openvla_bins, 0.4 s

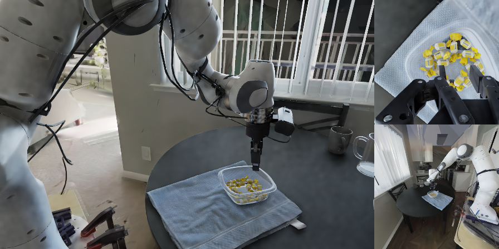R 233 133 844, 9 90 42, -31 42 -85, 36. Camera 602, 0 -91 -42

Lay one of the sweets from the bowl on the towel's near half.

128 128 128 128 128 128 109
